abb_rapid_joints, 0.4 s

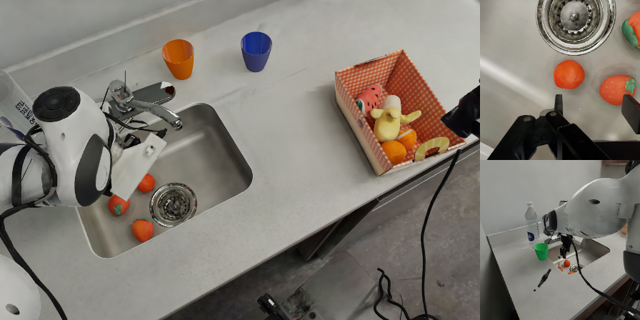R joints 59 73 -66 -106 76 122 -61, 628 -21 -21, 5 -9 -99, -34 93 -10, 64. Camera 197 -2 769, 34 -28 -90, -63 -78 0
MoveAbsJ [58.5,73.0,-66.2,-105.9,76.5,122.3,-60.5], vmax, fine, tool0;
g_MoveTo 63.6;

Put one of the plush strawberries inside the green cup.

MoveAbsJ [56.5,75.8,-66.2,-102.9,75.8,121.6,-58.2], vmax, fine, tool0;
g_MoveTo 63.8;
